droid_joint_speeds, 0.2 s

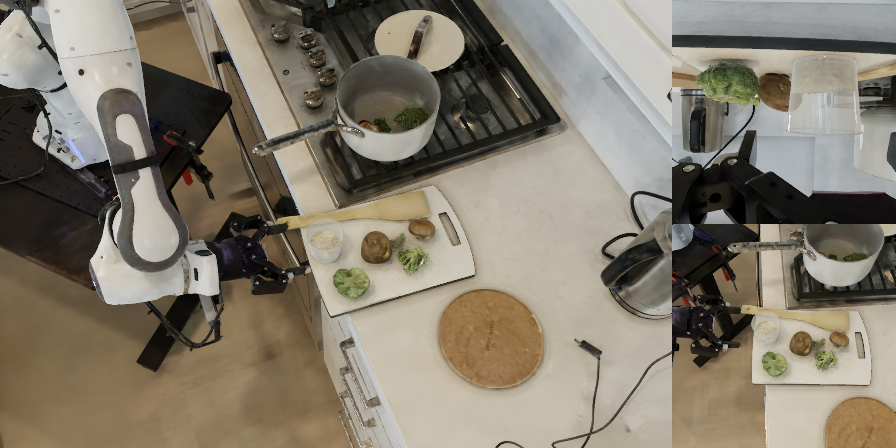R joints 0 28 -38 -120 96 98 -142, 610 -154 77, 66 68 -32, -72 70 1, 87. Camera 899 -623 1083, -21 47 -86, 91 41 0

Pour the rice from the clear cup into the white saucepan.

[0.08, 0.08, 0.12, 0.04, 0.17, 0.12, -0.01, 0.00]
